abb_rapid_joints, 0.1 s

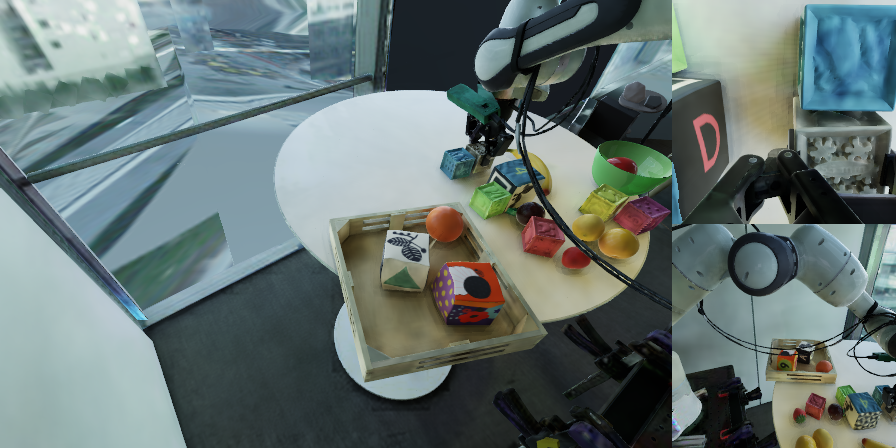R joints -15 53 -6 -75 5 126 82, 693 -254 37, -3 0 -100, 97 -25 -3, 50. Camera 323 445 518, 57 -39 -72, -56 -83 0
MoveAbsJ [-15.4,52.9,-6.1,-75.3,5.4,125.9,81.7], vmax, fine, tool0;
g_MoveTo 49.9;

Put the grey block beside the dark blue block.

MoveAbsJ [-15.3,53.2,-5.9,-76.2,5.5,128.6,81.8], vmax, fine, tool0;
g_MoveTo 10.2;
